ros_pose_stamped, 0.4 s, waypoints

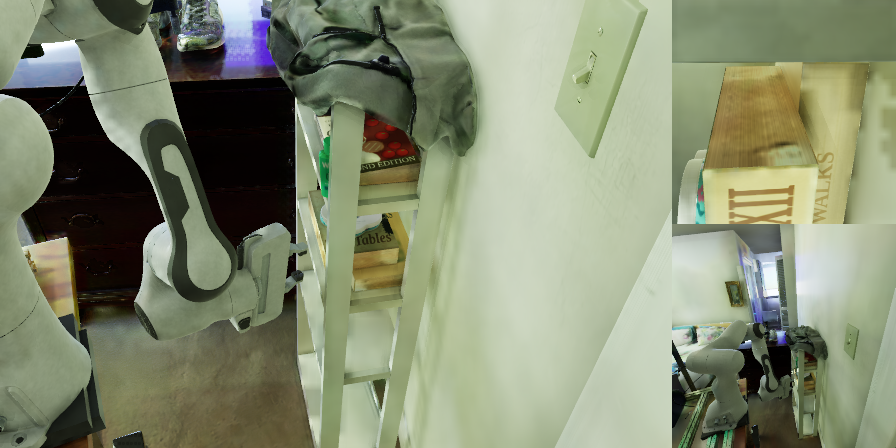R 412 191 -128, 97 22 -14, -15 1 -99, 53. Camera 174 -517 622, 30 69 -66, 92 -40 0
pose: {position: {x: 0.4123, y: 0.1907, z: -0.1283}, orientation: {x: -0.579, y: 0.485, z: -0.399, w: 0.520}}
gripper: {position: 0.0531}

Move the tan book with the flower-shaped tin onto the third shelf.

pose: {position: {x: 0.4141, y: 0.1900, z: -0.1268}, orientation: {x: -0.577, y: 0.489, z: -0.401, w: 0.517}}
gripper: {position: 0.0532}
